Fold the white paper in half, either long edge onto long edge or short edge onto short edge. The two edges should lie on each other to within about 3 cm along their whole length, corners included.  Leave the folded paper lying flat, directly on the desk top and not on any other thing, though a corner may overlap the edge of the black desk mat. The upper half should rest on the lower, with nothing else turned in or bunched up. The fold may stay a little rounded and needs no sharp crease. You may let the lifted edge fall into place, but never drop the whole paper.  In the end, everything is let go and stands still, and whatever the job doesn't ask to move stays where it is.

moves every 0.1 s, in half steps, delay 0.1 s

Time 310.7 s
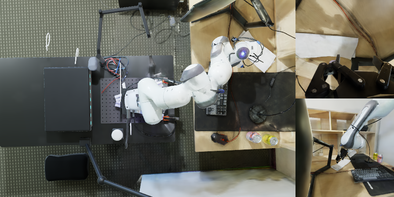C592 R672969336527591532424500565088e579844262

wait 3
R507512507500502500492
R515524516500504500492
R529546530500504500478
R539566541498506500483
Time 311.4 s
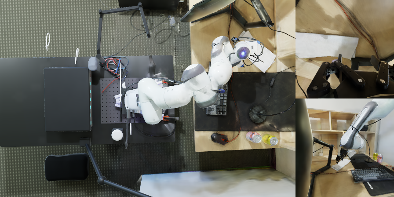C592 R673971337527591532424500565076e580847264

R536560537498508500486
R540568540500508500483
R542572540500510500485
R537558531500510500485
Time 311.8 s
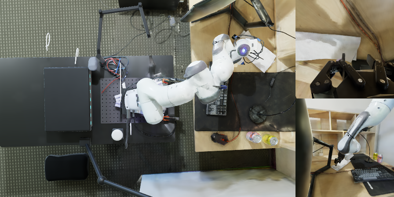C592 R677980343527591532424499565053e585854268

R534558527498508498495
R530558524498506498500
R525550518498506498500
R520546515500506498500
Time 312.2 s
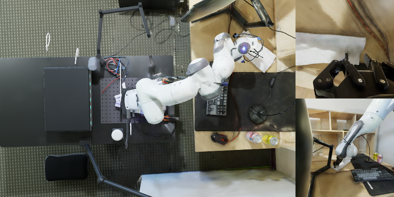C592 R681988346527591532425500566048e588862272

R516530510500506498460
R513516504498506498460
R507508503498506500460
R500510502498506500466
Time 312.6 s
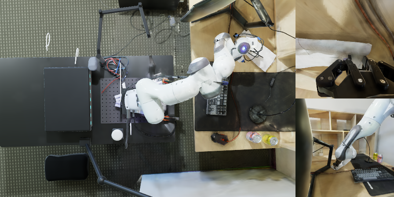C592 R683991347529590532425500566023e590866273

R498510500496506503476
R500510498496506503487
R500508498496504501491
R499508496498502500491
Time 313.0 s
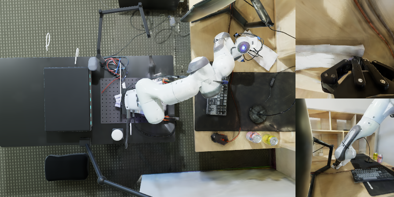C592 R683991347529590531426500568009e590866274

R499508496498500502491
R497506496
R497506496
R497506496
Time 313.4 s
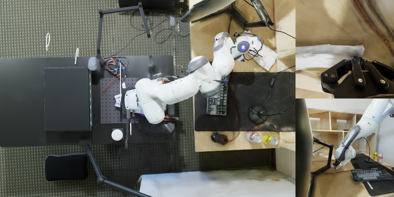C592 R683991347529591531427500568009e589866275

R497506496
R497492494
R497476492
R496446486
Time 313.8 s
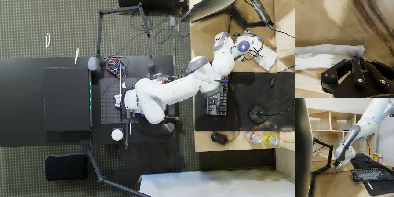C592 R683991347529591531427500568009e589865274

R497414480
R496384476
R492360477
R484354476
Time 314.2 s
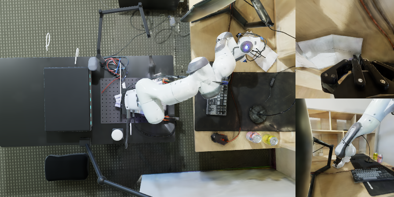C592 R686983345529591530428500569009e588861272

R476358473
R472378476
R468398478
R468430487
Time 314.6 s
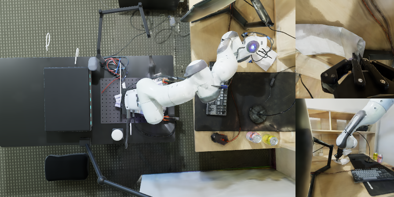C592 R688967341529591529428500569009e584853268

R469452493
R469468497
R472474500
R474472502
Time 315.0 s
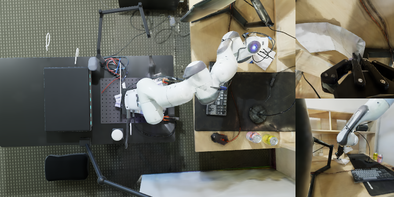C592 R686965340528591529428500569009e582850266

R476470502
R480472501
R486478498
R491488497
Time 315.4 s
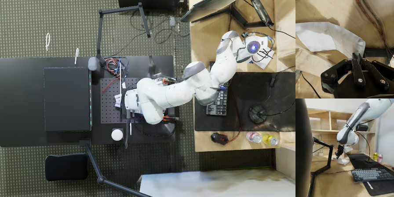C592 R684961341528591530427500568009e581848265

R496498499
R500504500
R504506501
R507504503
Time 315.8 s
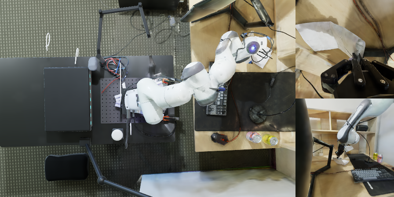C592 R683961340527591530426500568009e579846265

R509502505
R507502505
R507504505
R507504505
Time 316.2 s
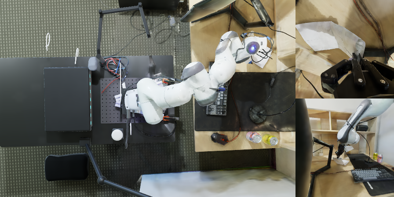C592 R683960340528591530426500568009e580846265

R505504503
R505504503
R505502503
R505502503
R505500503
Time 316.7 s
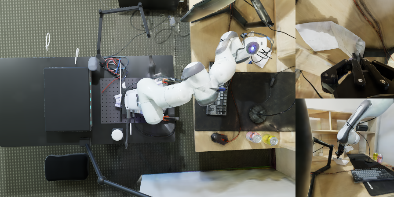C592 R683961340528591531426500568009e580846265

R505498503
R503498504
hold
hold
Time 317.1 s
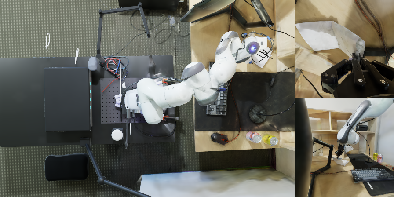C592 R684961340528591531427500568009e580847265

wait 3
R514494488
R531488477
R553482462498498500491
R569478447498496500491
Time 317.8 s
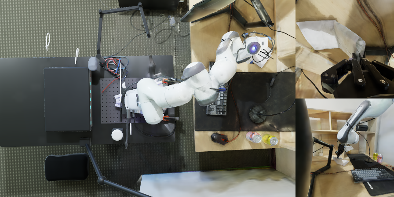C592 R687959339529591531426501568009e581847264

R567480449
R569486447500494502491
R569494449503494504491
R566498454503494504491
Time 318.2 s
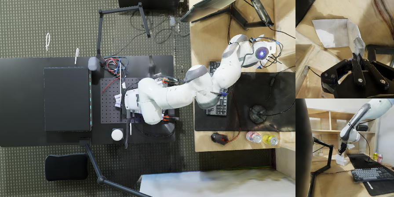C592 R697956330529591530425502566009e584850260

R567516451503494504491
R567530451
R559536459
R551554466
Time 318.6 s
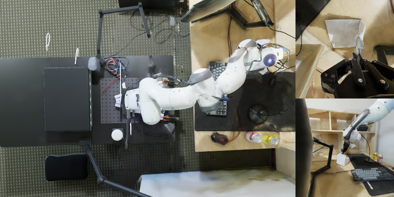C592 R707958322528591531424501565009e589855257

R542570471
R528572484
R515572492
R506552499500498502531
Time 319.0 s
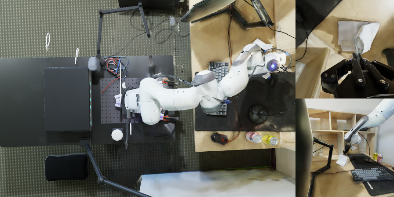C592 R712967318527591532424500565009e593862255

R507524503500498500531
R509504503500500498529
R509494503500500498520
R506494501500500498510
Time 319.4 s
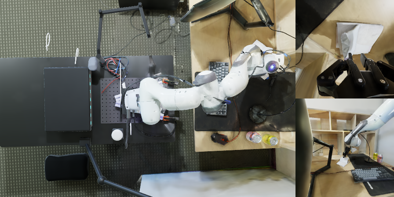C592 R712970318527591532424499565039e595865256

hold
hold
hold
hold
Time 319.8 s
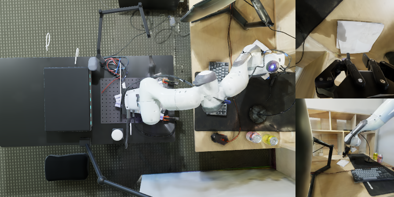C592 R713970318527591532424500565040e595865256

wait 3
R498488500498500500508
R494474501498500500508
R480450501498500500523
R464430499498500500517
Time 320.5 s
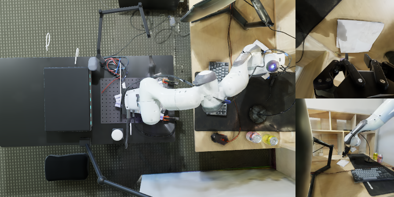C592 R713968319528590532424500565051e594864256

R441418495498500502531
R420414490499500504521
R411426485499502506523
R410438481499504506516
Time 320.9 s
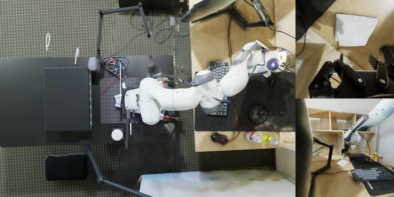C592 R709958321529590533422502563081e590857255

R426460479499506506506
R442478480499506506500
R457490482501506506500
R468494487501506504500
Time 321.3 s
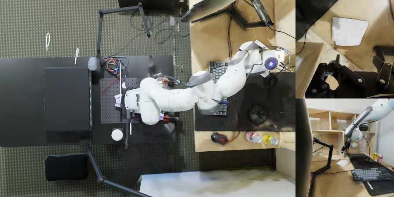C592 R704953320528591532422502562088e586851254

R474494488503508504500
R476492489503506504500
R478492491501506504500
R483494493
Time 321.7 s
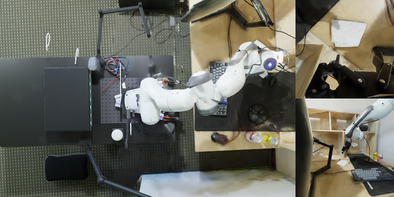C592 R702953319527591532423501564088e585849254

R490496498
R494500499
hold
R504504501
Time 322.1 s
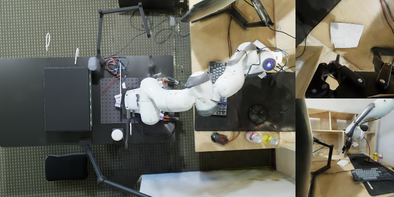C592 R700952318527591531424500565088e583847253

R506504501
R506502501
R506502501
R506502501
R506502501
R506502501
R506502501
R506502501
R506502501
R506502501
R504502501
R502502502
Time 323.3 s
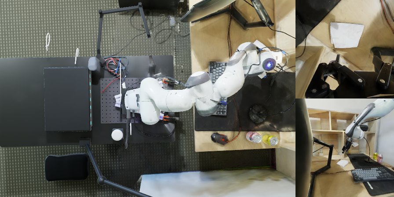C592 R700952318527591532424500565088e583847253

hold
hold
hold
hold
